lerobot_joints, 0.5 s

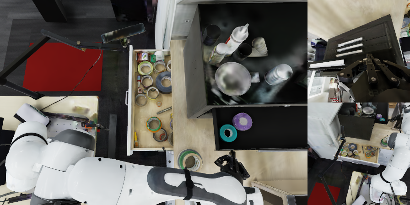R joints -2 35 -15 -76 62 113 -99, 794 -8 346, 37 66 -66, -87 49 0, 0. Camera 481 37 1091, 0 22 -97, 100 -1 0
{"j1.pos": -2.0, "j2.pos": 34.9, "j3.pos": -14.8, "j4.pos": -76.0, "j5.pos": 62.3, "j6.pos": 112.8, "j7.pos": -98.9, "grip.pos": 0}

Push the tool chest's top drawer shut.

{"j1.pos": 4.1, "j2.pos": 31.5, "j3.pos": -12.2, "j4.pos": -81.5, "j5.pos": 62.0, "j6.pos": 120.7, "j7.pos": -95.9, "grip.pos": 0}
